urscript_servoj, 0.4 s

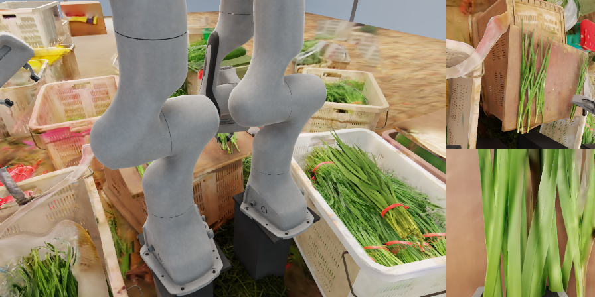R joints -6 11 -1 -167 -3 178 61, 327 -187 41, 0 0 -100, -34 -94 0, 25. L joints 3 -8 40 -125 -22 96 88, 366 393 344, 5 -57 -82, 8 -82 57, 78. Camera -476 284 603, 72 -42 -55, -50 -86 0
servoj([-0.1030, 0.1920, -0.0173, -2.9072, -0.0478, 3.1036, 1.0641]) # right
rq_move(173) # right
servoj([0.0466, -0.1457, 0.7053, -2.1731, -0.3813, 1.6672, 1.5409]) # left
rq_move(0) # left

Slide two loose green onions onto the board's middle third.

servoj([-0.0966, 0.1225, -0.0052, -2.9266, -0.0348, 3.0488, 1.0712]) # right
rq_move(177) # right
